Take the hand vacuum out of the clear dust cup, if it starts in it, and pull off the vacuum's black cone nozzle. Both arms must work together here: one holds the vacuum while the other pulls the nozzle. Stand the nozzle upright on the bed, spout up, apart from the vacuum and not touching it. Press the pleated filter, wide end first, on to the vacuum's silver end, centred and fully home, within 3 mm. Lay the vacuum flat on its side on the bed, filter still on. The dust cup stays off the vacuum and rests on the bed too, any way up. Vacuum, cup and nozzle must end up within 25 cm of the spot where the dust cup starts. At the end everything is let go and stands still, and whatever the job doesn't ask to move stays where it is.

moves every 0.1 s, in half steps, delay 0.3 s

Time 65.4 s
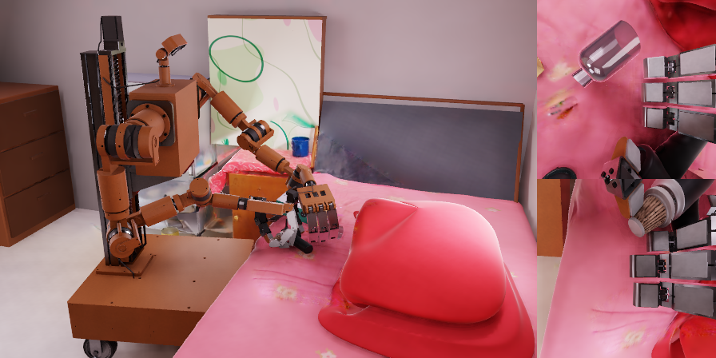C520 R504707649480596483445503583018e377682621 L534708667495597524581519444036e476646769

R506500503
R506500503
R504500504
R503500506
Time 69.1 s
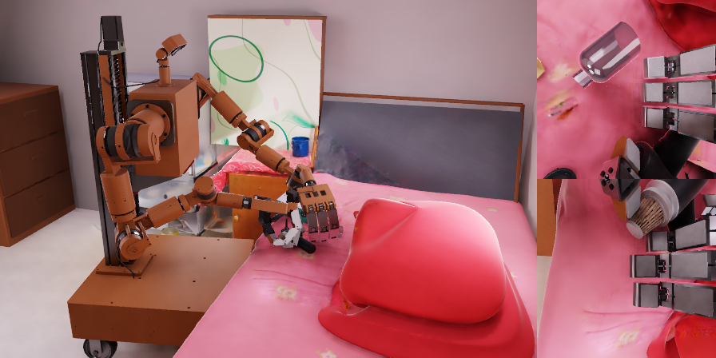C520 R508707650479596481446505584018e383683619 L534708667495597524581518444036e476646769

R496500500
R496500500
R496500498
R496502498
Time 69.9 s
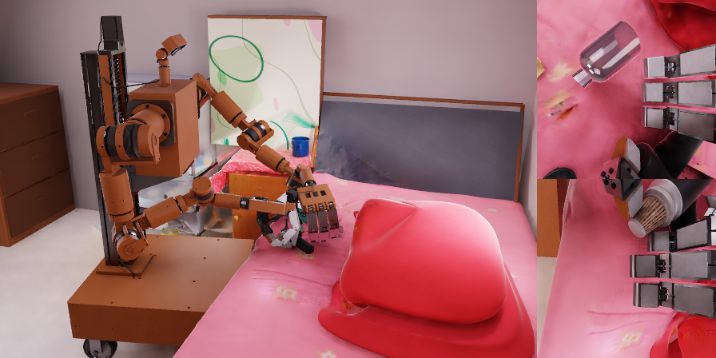C520 R506707649479596483445503584018e381683618 L534708667495597524581518444036e476646769

R496500496
hold
R498500498
hold
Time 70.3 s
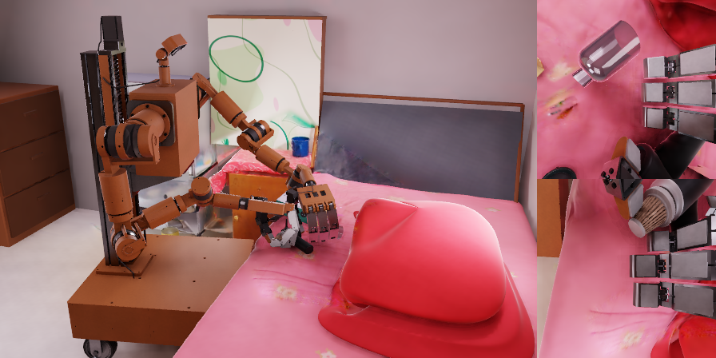C520 R505707649479596483445503584018e381683617 L534708667494597524581519444036e476646769

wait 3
R496500496
R491498495
R491498495
R493500495
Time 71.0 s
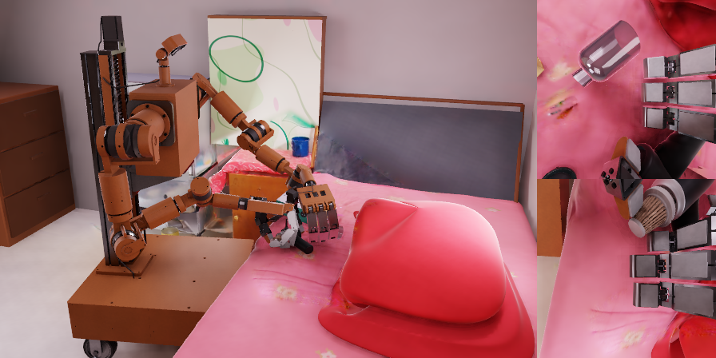C520 R504707649479596483445503583018e380683617 L534708667494597524581519444036e476646769

R495500494
R495498494
R495498494
R496500496
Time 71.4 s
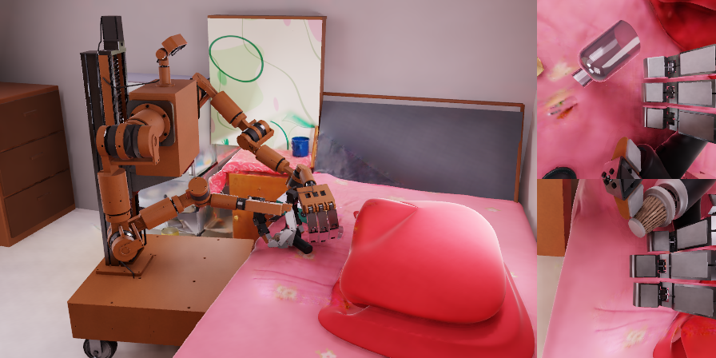C520 R503707648480597484445502583018e378683616 L534708667494597524581519444036e476646769

R496500496
R496500496
R496500496
R496500496
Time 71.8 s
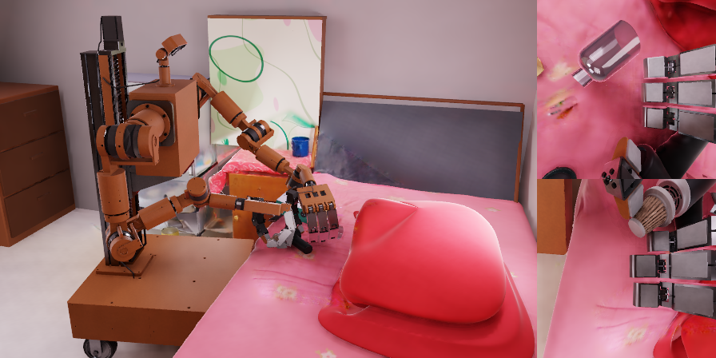C520 R502707647480596483445503583018e377683615 L534708667494597524581519444036e476646769

R496500496
R496500496
R498500496e491496509
R498500496e491496511
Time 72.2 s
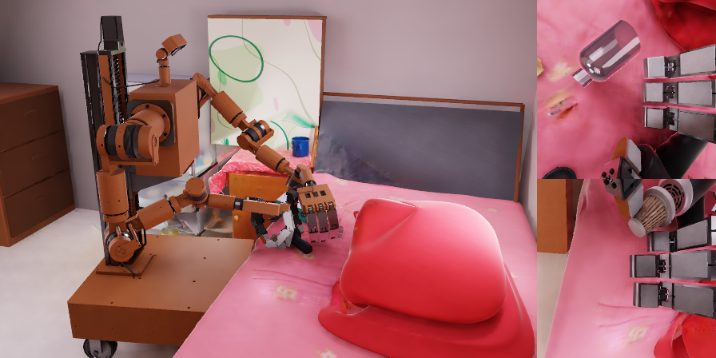C520 R501707647480596483445503583018e376683614 L534708667494597524581519444036e476646769

R496500496
R496498498
R498500498
hold
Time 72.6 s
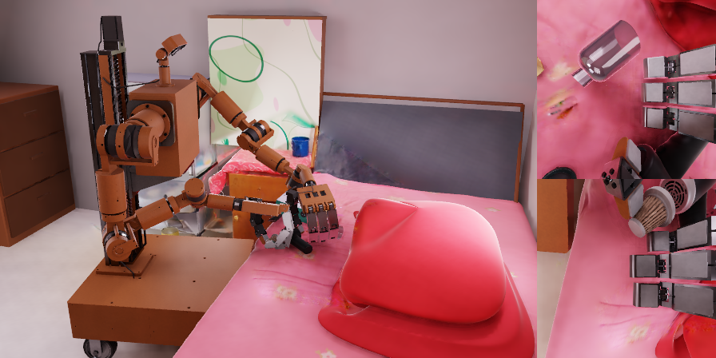C520 R500707646480597484445502583018e375682615 L534708667494597524581519444036e476646769

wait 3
R508502503498504500500
R515504508498506500500
R511504509
R511502509
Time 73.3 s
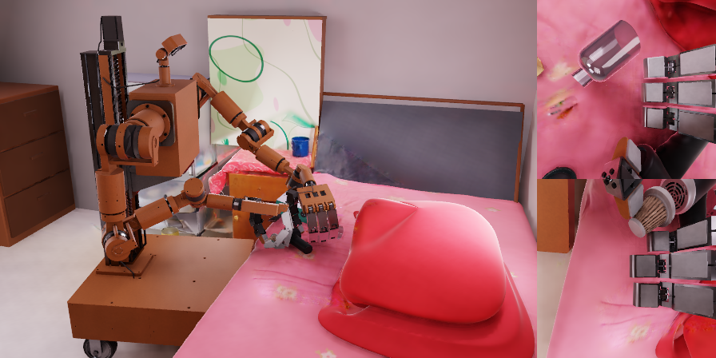C520 R500706646480596483445503584018e375682615 L534708667494597524581519444036e476646769

R511502509
R507502505
R507500505
R509500507
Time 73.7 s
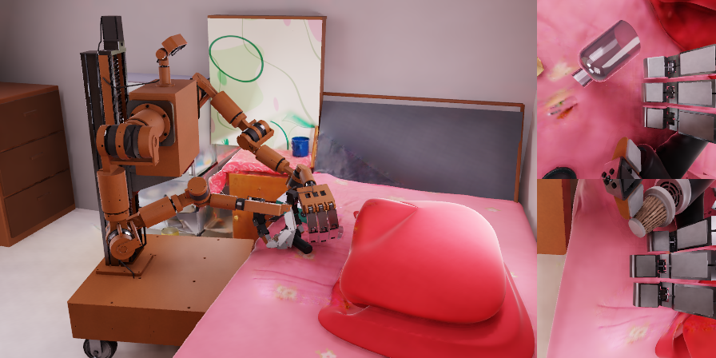C520 R503707647479596483447504585018e377682619 L534708667494597524581519444036e476646769

R507500507
R507502505
R507500507
R504500504
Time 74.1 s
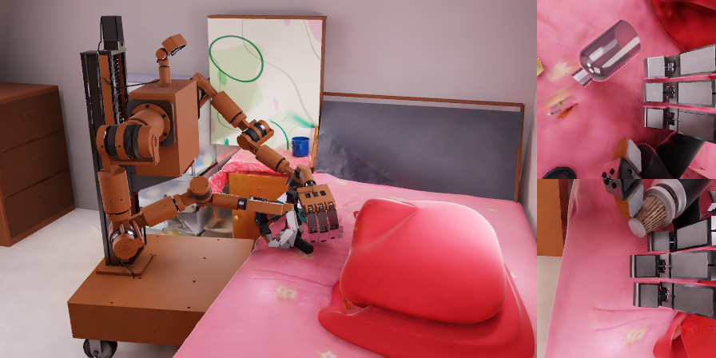C520 R504707648479596483447504585018e378682620 L534708667494597524581519444036e476646769

R505500506
R505500508
R505502506e515504494
R505502506e517506490
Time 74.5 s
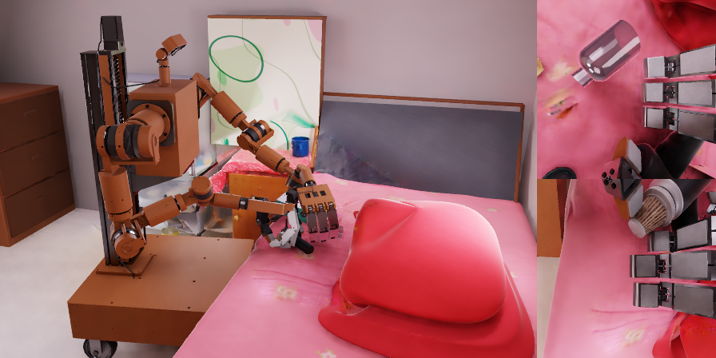C520 R505707649479596483447504585018e380683621 L534708667494597524581519444036e476646769

R503500508
R503500510
R503502508
R503502508
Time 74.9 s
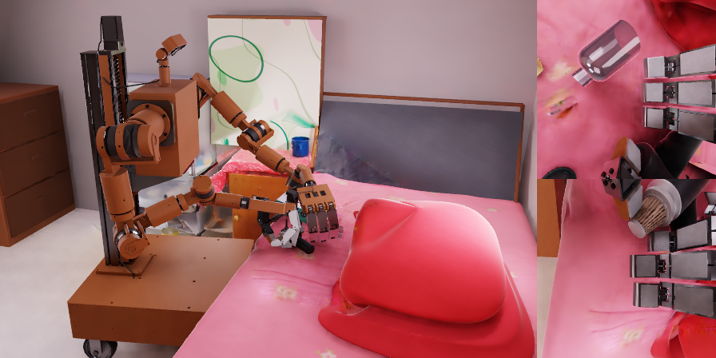C520 R506707649479596481448505585018e382683620 L534708667494597524581519444036e476646769

R501500508
R501500510
R503502510e515504492
R503502510e517504490
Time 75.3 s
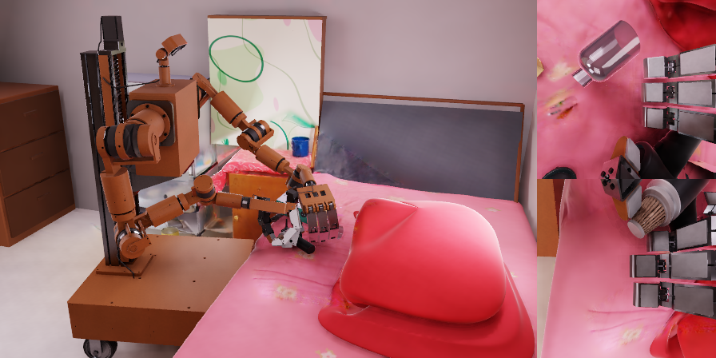C520 R507707650479596481448506585018e383683621 L534708667494597524581519444036e476646769

R501502510
R501502512
R503502512
R503502514
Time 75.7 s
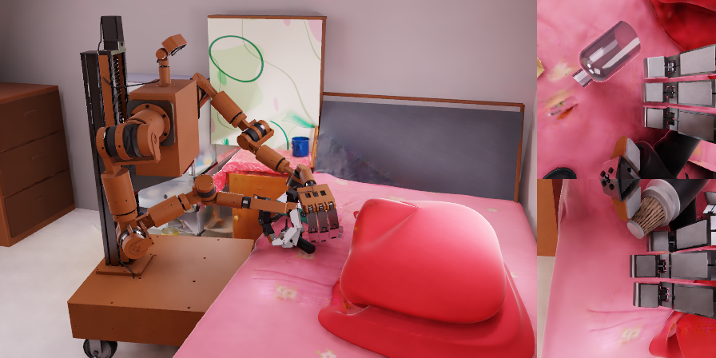C520 R507707650479596480448507585018e384684620 L534708667495597524581519444036e476646769

R501502514
R501502514e513504493
R501502512e513504493
R501502512
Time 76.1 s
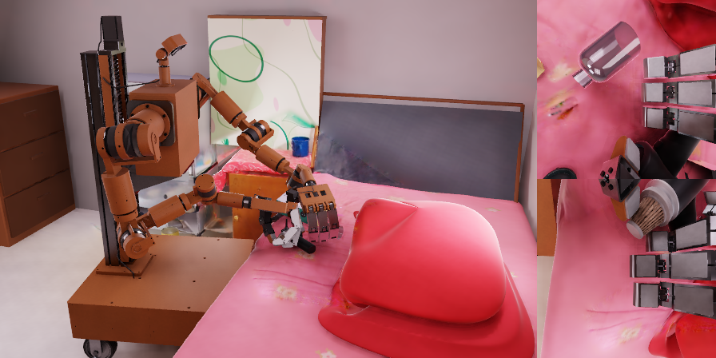C520 R508707650479595479448507585018e385684620 L534708667495597524581518444036e476646769

R499500512
R499500510
R499502510
R501502512
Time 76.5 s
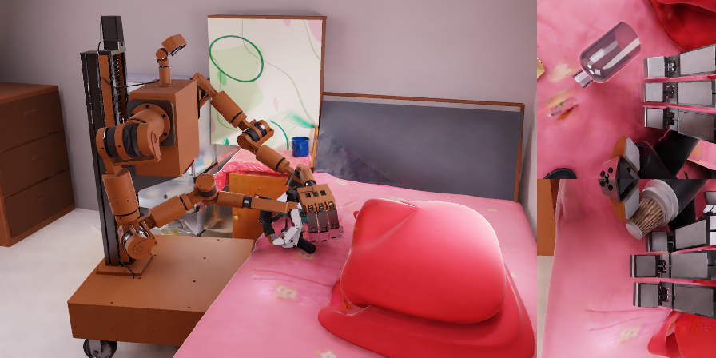C520 R508707650479595479448508585018e386684619 L535708667495597524581518444036e476646769

R501500512
R499500510
R499502512
R499502512
R501500510
R501502510
R499502510
R499500512
R499500512
R497502506
R494502503
R496500502
R496500500
R496500500
R496500500
R496500498
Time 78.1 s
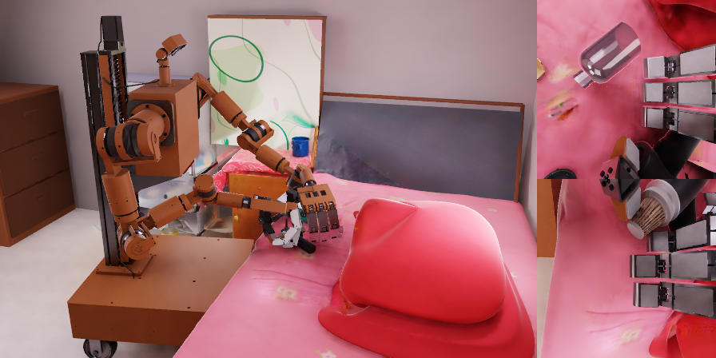C520 R508707650479596481448506585018e386684618 L535708667495597524581518444036e476646769

R496500498
R498500498
R498500498
R498500498
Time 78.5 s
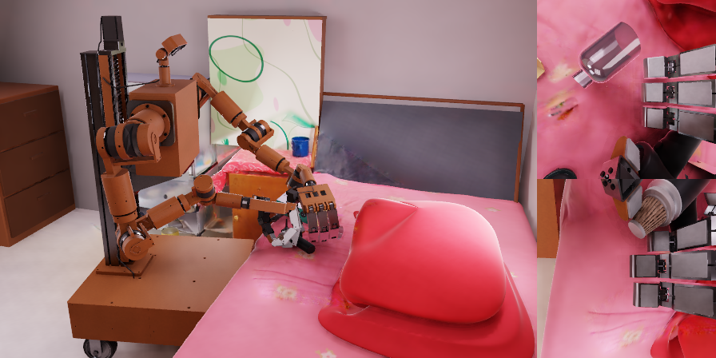C520 R507707650479596482447505585018e385684617 L535708667495597524581518444036e476646769

hold
R496500498
R496500498
R496500498
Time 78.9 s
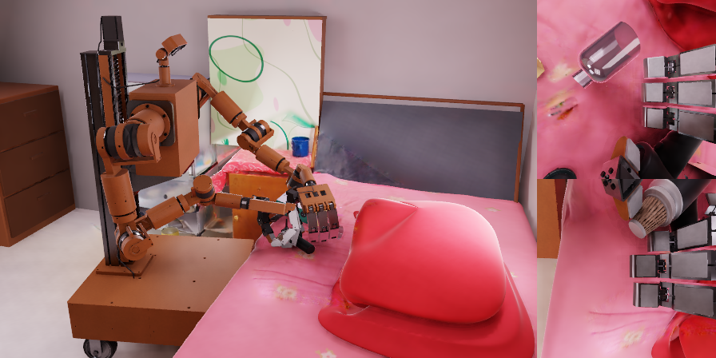C520 R506707650479596483447504585018e384684616 L534708667495597524581518444036e476646769

R496500496
R496500496
R498500496
R498500496
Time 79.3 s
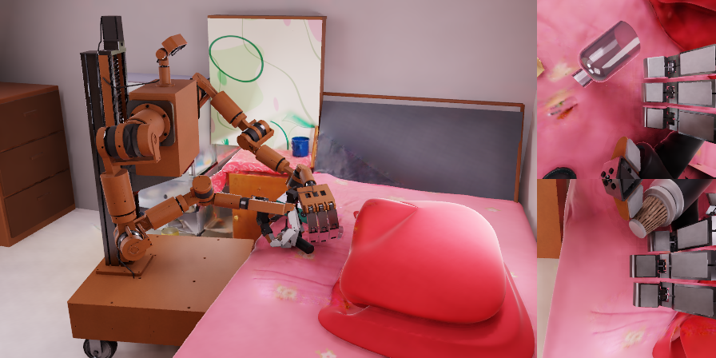C520 R505707649479596483447504585018e384684616 L534708667495597524581519444036e476646769

hold
hold
hold
hold
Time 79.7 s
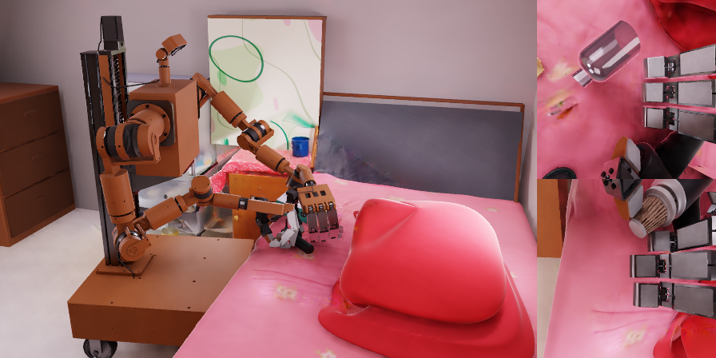C520 R505707649479596483447503585018e383684615 L534708667495597524581519444036e476646769

hold
R496500496
R493500495
R493500495
R493498495
R493498495
R493500495
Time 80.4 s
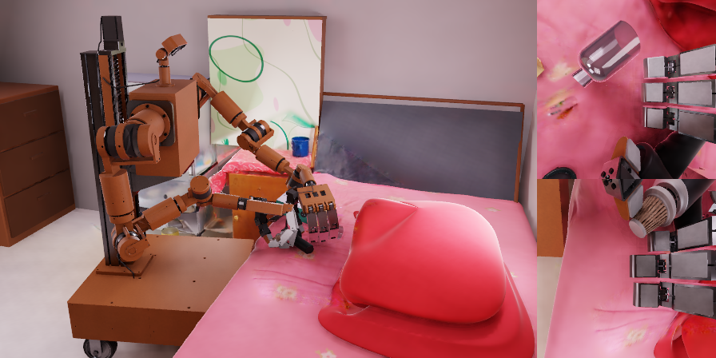C520 R504707648479596483447503585018e382684614 L534708667495597524581519444036e476646769

R495500494
R495500494
R496500496e493498507
R498500498e493498509
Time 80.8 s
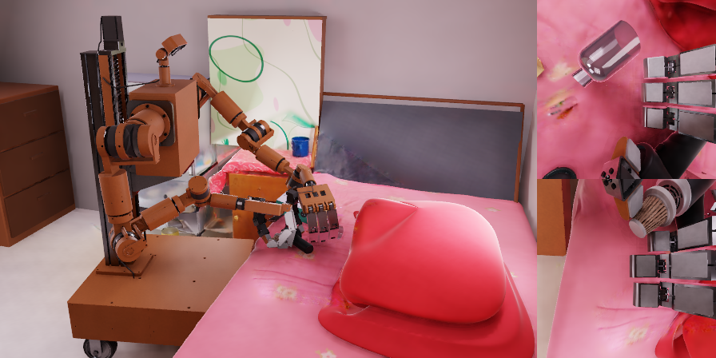C520 R502707647479596483447503585018e381684614 L534708667495597524581519444036e476646769

R498500496
R496500496
R496500496
R498498496
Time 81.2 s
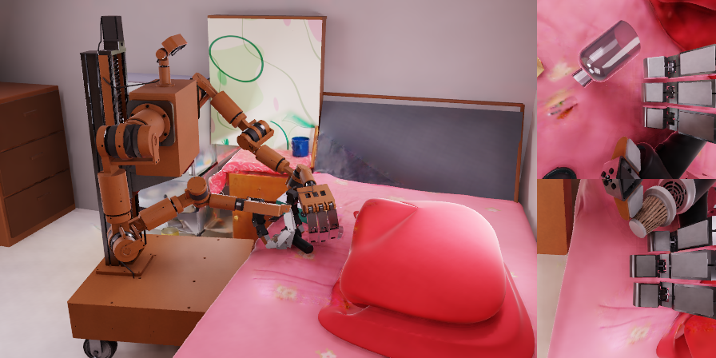C520 R502707647479596483447503585018e379684614 L534708667495597524581519444036e476646769

R498498496
R496500496
R496500496
R496500496
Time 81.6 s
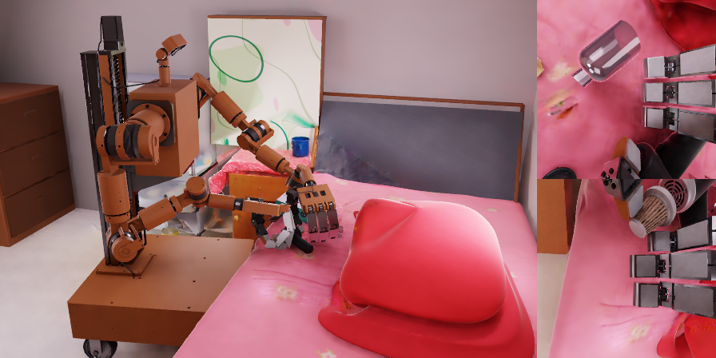C520 R501707646479596483447503585018e378683613 L534708667495597524581519444036e476646769

hold
hold
hold
hold
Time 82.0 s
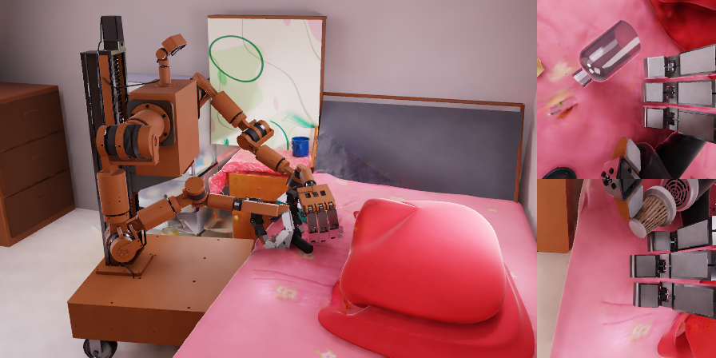C520 R500707645479596483447503585018e378683613 L534708667495597524581519444036e476646769

hold
R506500503498502500500
R511500507
R511498511498502500500
R509500507
R509500507
R507500507
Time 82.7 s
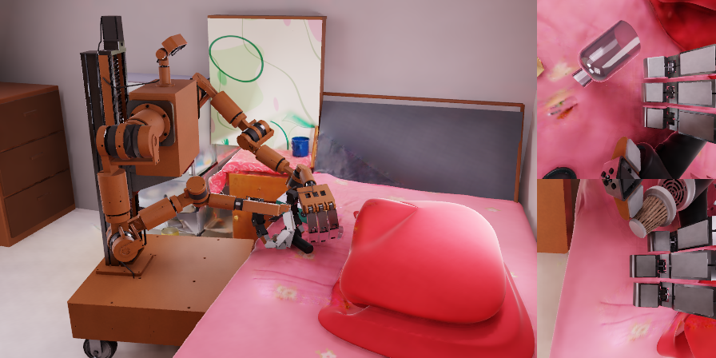C520 R501707646479596483448504585018e379683614 L534708667495597524581519444036e476646769

R507500507
R507500505
R507500505
R505500506
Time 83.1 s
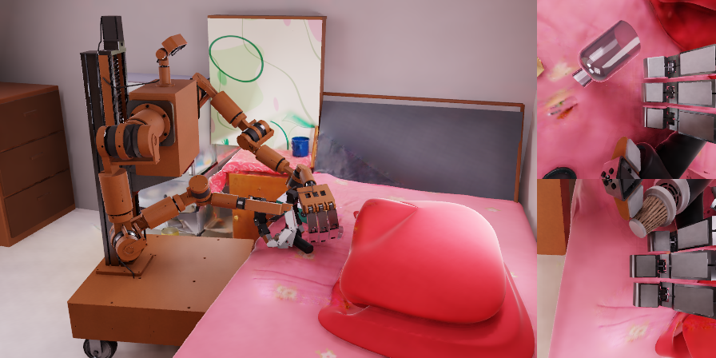C520 R503707647479596482448505585018e381684616 L534708667494597524581519444036e476646769

R505500506
R504500504
R504500504
R504500504
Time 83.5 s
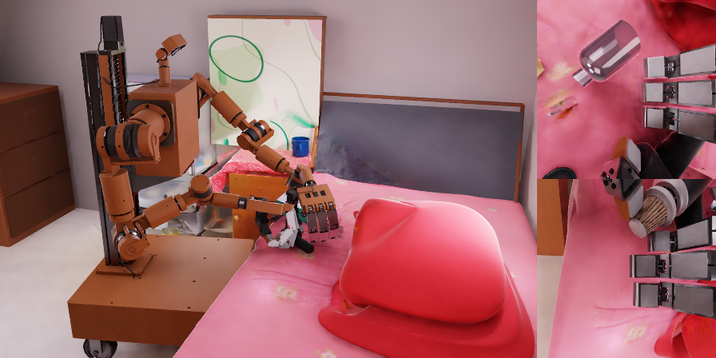C520 R504707648478596482449505586018e382684617 L534708667494597524581519444036e476646769

R502500504
R502500504
R502500504
R505500506
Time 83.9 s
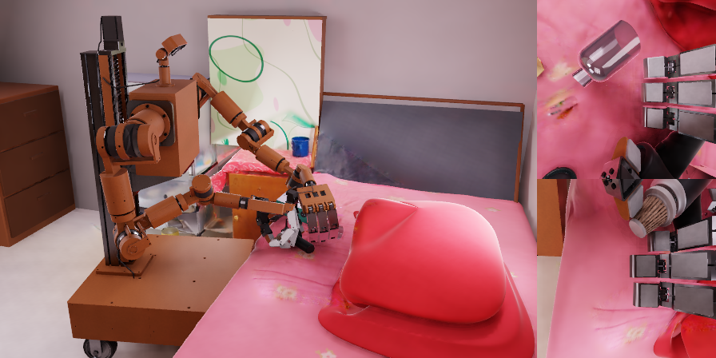C520 R505707648478596481449505586018e383684618 L534708667495597524581519444036e476646769

R505500506
R505500506
R502500504
R500498504
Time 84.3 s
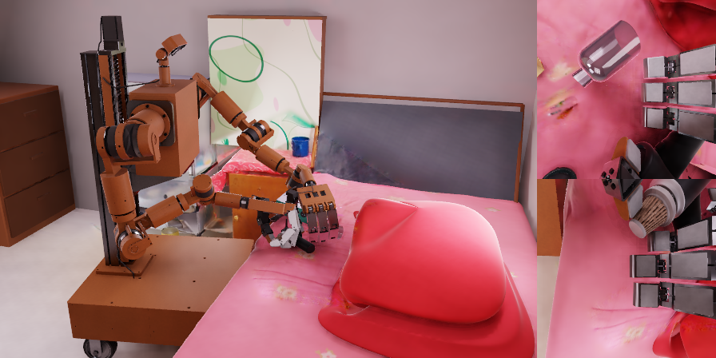C520 R506707649478596481449505586018e383684619 L534708667495597524581519444036e476646769

R502498504
R503500506e512502497
R503500506e512502495
R500498504
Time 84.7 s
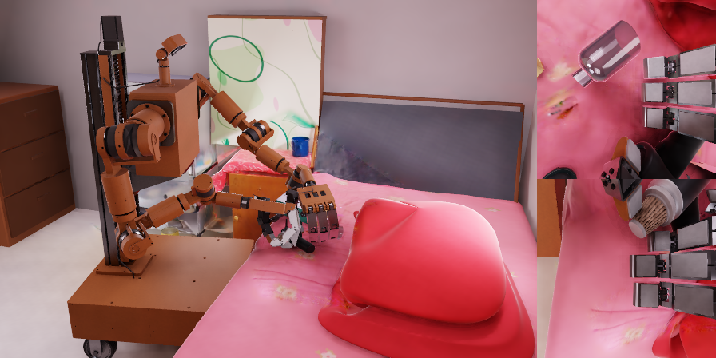C520 R506707649478596481449505586018e384684619 L534708667495597524581519444036e476646769

R500500504
R500500504
hold
hold
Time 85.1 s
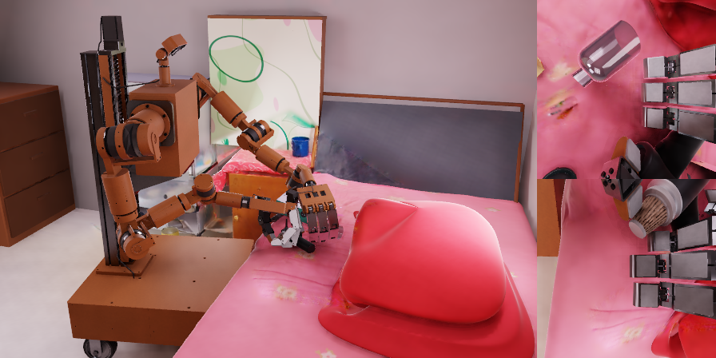C520 R507707649478596480449506586018e385684618 L534708667495597524581519444036e476646769

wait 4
R500500504
hold
hold
hold
R498500502
R498500500
R498502498
R496502498
hold
R498500498
R496500496
hold
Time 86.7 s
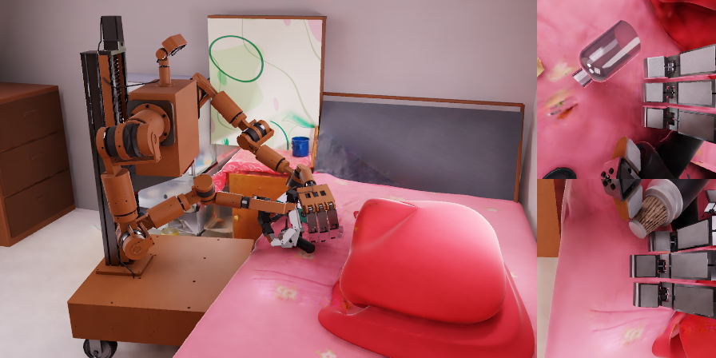C520 R506707649478596481449505586018e385684618 L534708667495597524581519444036e476646769

hold
R498500496
hold
hold
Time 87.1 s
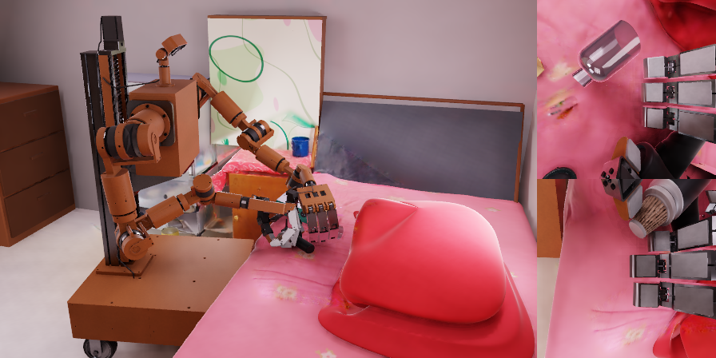C520 R506707649478596482449505586018e384684617 L534708667495597524581519444036e476646769

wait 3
R498500502
R496500504
R496500504
hold
R496500504
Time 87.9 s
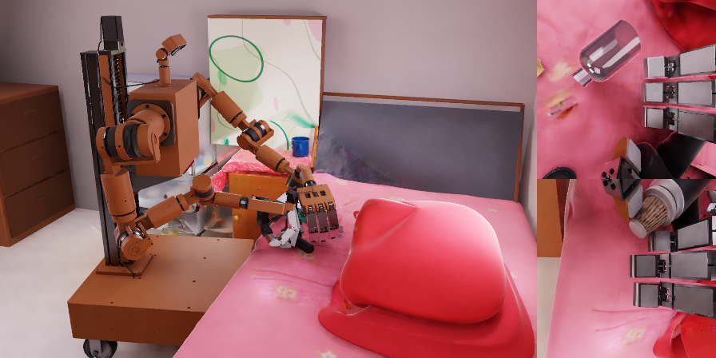C520 R505707649478596482449505586018e384684617 L534708667495597524581519444036e476646769

hold
hold
hold
hold
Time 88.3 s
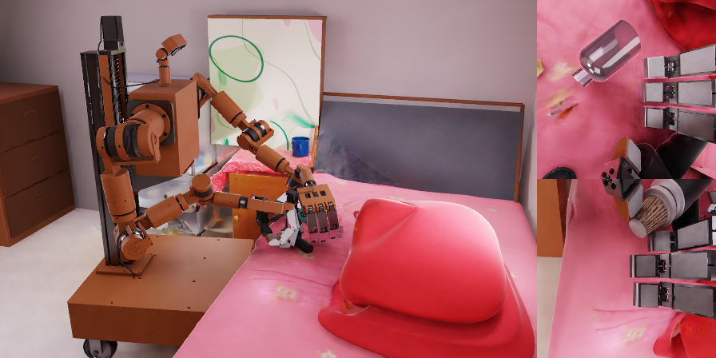C520 R505707649478596481449505586018e383684617 L534708667495597524581519444036e476646769

R493500495
R489498489
R487500489
R489500489
R491500489
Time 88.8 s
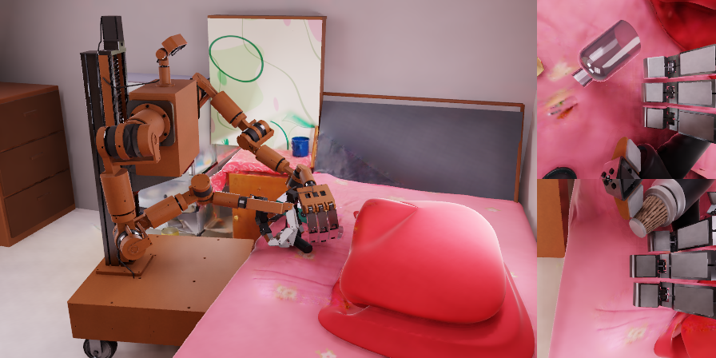C520 R504707649479596482449505586018e383684617 L534708667495597524581519444036e476646769

R491500491
R491498493
R493498493
R493500493
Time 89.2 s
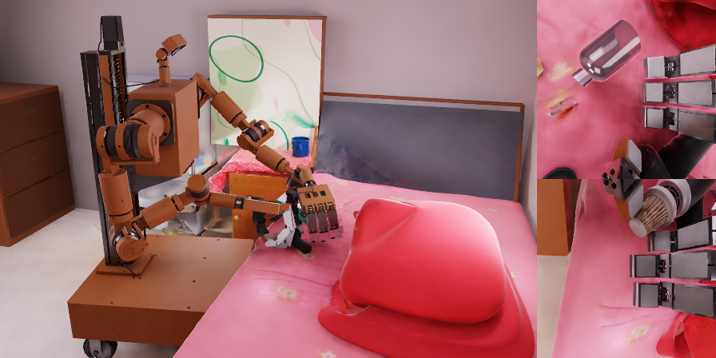C520 R501707648479596482448504585018e380684615 L534709667495597524581519444036e476646769

R493500493
R493500495
R495500494
R495500494e491496507
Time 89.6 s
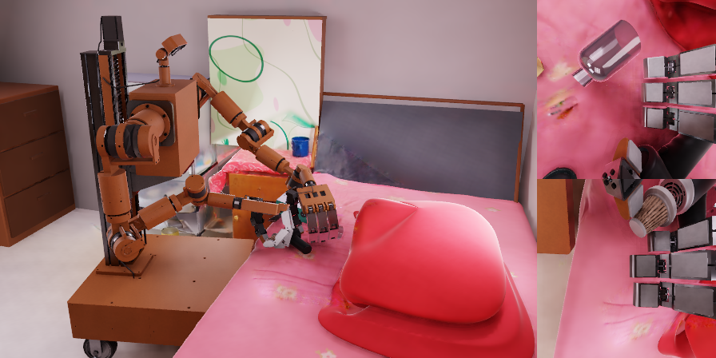C520 R500707646479596482448504585018e378683614 L534709667495597524581519444036e476647769

R495500494e489496509
R495500494
R498498496
R498500496
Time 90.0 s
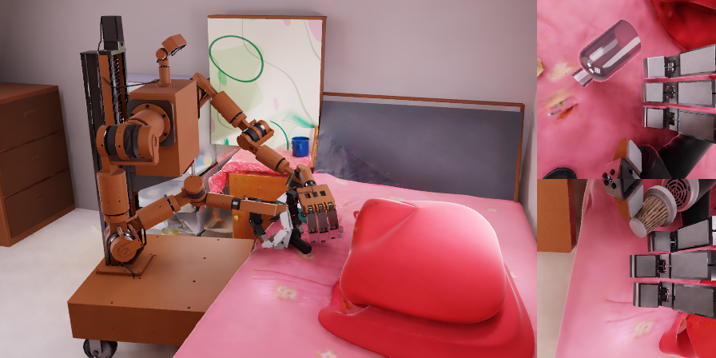C520 R499707645479596482448504585018e377683614 L534709667495597524581519444036e476647769

R496500496
R496500496
R497500494
R497500494
